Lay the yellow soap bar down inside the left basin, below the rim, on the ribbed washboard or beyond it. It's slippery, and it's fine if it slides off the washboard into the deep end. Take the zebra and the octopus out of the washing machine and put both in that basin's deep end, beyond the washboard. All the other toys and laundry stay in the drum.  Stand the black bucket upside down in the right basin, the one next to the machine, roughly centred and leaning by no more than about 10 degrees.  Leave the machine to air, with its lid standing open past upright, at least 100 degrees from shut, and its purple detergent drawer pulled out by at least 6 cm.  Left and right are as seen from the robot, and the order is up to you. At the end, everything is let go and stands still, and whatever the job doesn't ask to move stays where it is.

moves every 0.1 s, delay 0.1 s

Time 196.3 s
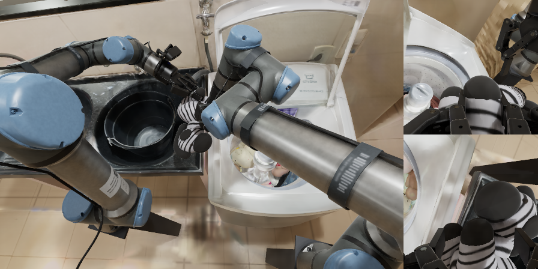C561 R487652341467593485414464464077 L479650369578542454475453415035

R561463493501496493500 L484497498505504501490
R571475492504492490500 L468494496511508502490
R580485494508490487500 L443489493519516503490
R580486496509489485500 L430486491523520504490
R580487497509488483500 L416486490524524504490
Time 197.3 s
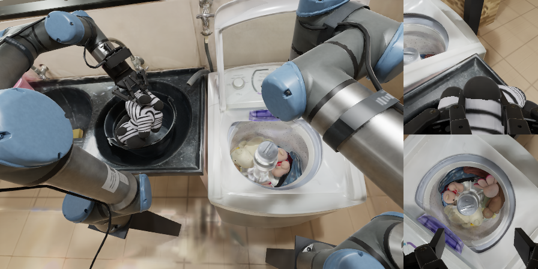C561 R552633337513599499424509436077 L426643363546572449434490426035

R579487487497485475505 L411503505512525503490
R579487484494485473505 L411504507511525503490
R578484481489485472506 L411507511509524502490
R577481480487485471500 L410509513508523502490
R575475480484483469500 L410512516507522503490
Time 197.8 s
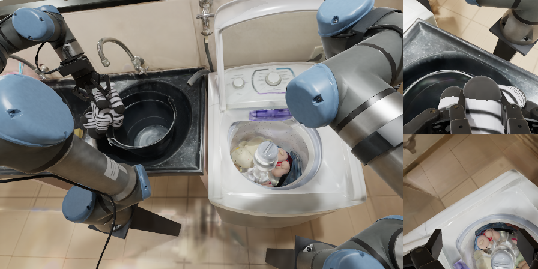C561 R589626331552586499449529419082 L385645365523583449410498456035

R574471481482481468500 L410514517506521503490
R571462486478478466500 L411518520504519503490
R568456490475477464500 L412520521503518503490
R560447502469472461500 L414524522503517504490
R553443511465469459500 L415526522503516505490
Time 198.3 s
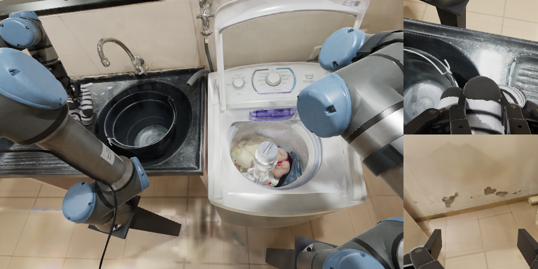C561 R621610324589546500493514401083 L345653373503587451401496486035

R534446528461464459500 L417533523502513505490
R520452538460463460500 L419537523502512505490
R498467551457461463505 L424547523501510504490
R486479555456461464505 L428552523501510504490
R470499556455459468505 L440564523501509503490
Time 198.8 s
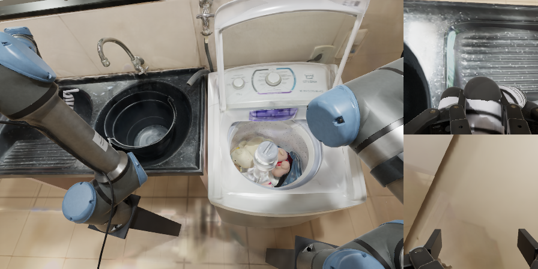C561 R632589340590498543535444425085 L309670383487588455401488506035

R464511551455458469500 L449571522501509502490
R453530539455456474500 L468574518500508499490
R448541529455455476500 L481571514500507497490
R443548508459455483500 L494556510500506496490
R442547495462456487500 L500547506500505496490
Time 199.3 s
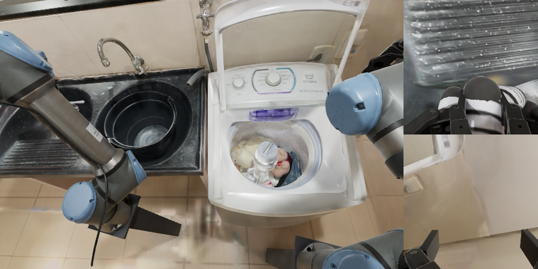C561 R613600359542517589523403507088 L292700391481589458403488519035

R451536483472465494500 L504536504499504497490
R461525482480472497500 L507533503499504497490
R480512488491486500500 L505520502500502498490
R491505495496494500500 L502510501
hold
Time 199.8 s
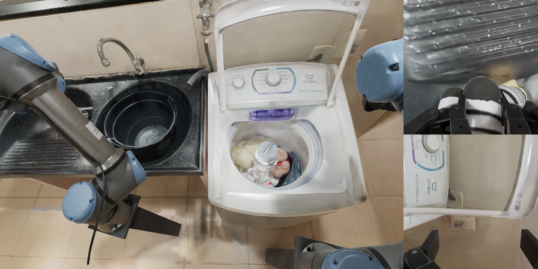C561 R595613353504547588502412547088 L293714393483589459403493525035

hold
hold
hold
L499500500500500500536
L500500500500500500536
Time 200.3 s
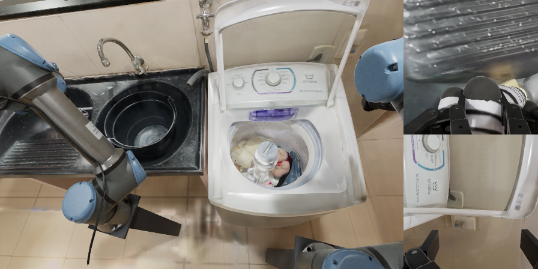C561 R595613353504547588502412547088 L293714393483590459403493525035

L500500500500500500536
L500500500500500500528
L500500500500500500514
hold
hold
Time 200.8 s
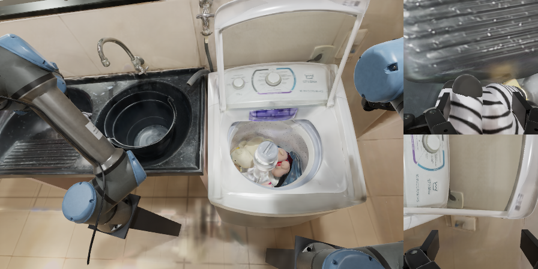C561 R595613353504547588502412547088 L293714393483590459403493525070

hold
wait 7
L501486510499500500500
L502473519
L514449517501501499500
L525435506504502498500
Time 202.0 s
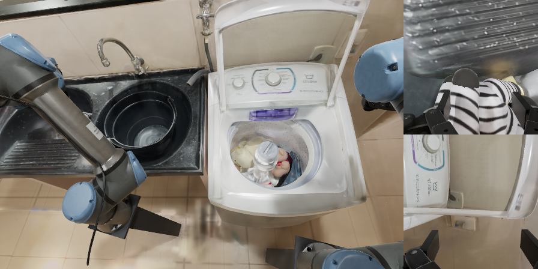C561 R595613353504547588502412547088 L294709397483589458403493525070

L541423494508503496500
L549423489509504495500
L561427484509506495500
L566431484509507495500
L574440482508507495500
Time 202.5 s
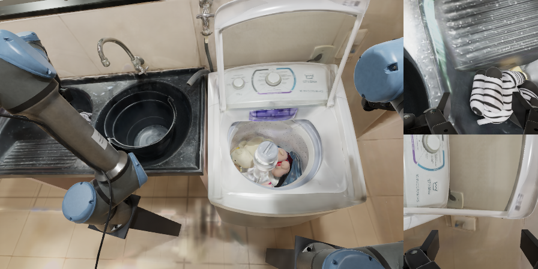C561 R595613353504547588502412547088 L314676394487594470405496530070

L577445483507507496500
L584456482506508496500
L586461481506508497500
L590469480505509496500
L590473479504509497500
